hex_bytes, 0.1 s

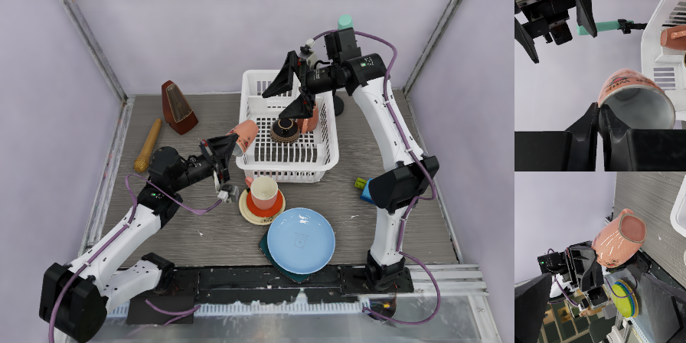R 33 591 537, -89 43 13, 44 90 4, 87. L -72 642 465, 88 1 47, 0 100 -2, 5. Camera 958, -2 87 50, 100 2 0

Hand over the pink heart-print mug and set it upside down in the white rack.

8048058017FE808807028825803819865838883FFF
